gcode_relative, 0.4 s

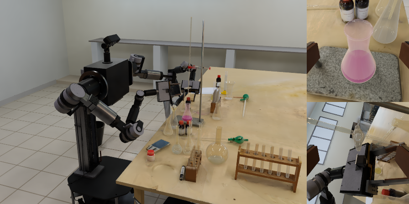R 458 187 271, 73 68 0, 17 -18 -97, 71. L 509 287 167, 8 -81 -58, -99 -10 0, 73. Camera 951 -1674 874, -32 88 -34, 94 35 0

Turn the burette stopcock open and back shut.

T1 G91 G1 X8.8 Y6.0 Z-0.7 A0.1 B-0.3 C0.1 S55.5
T2 G91 G1 X0.0 Y0.0 Z0.0 A0.0 B0.0 C0.0 S73.6
